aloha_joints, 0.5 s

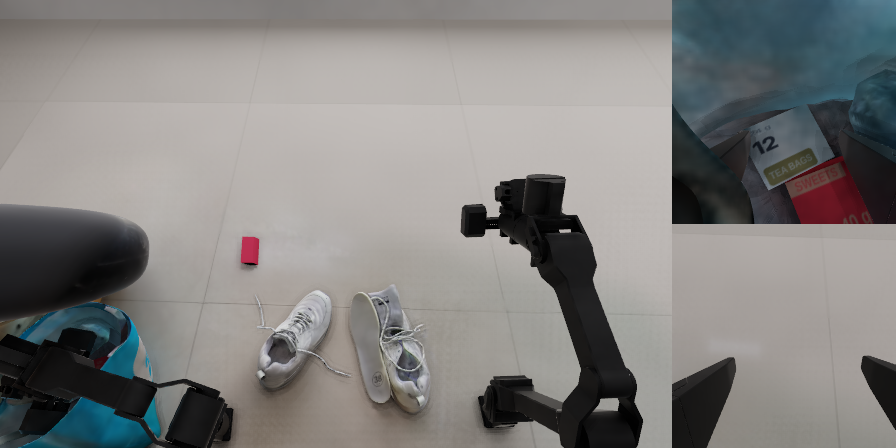R joints -1 71 74 -43 -1 -1, 358 -313 285, 77 0 -64, 0 -100 0, 86. L joints 72 69 49 -38 -6 -11, 79 604 135, 7 54 -84, 99 -10 2, 60. Camera -87 34 954, 54 -1 -84, -4 -100 -2
[1.251, 1.199, 0.854, -0.655, -0.104, -0.193, 0.69, -0.010, 1.231, 1.290, -0.753, -0.010, -0.013, 1.00]

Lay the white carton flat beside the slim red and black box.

[1.204, 1.228, 0.867, -0.671, -0.215, -0.346, 0.83, -0.010, 1.231, 1.290, -0.753, -0.010, -0.013, 1.00]
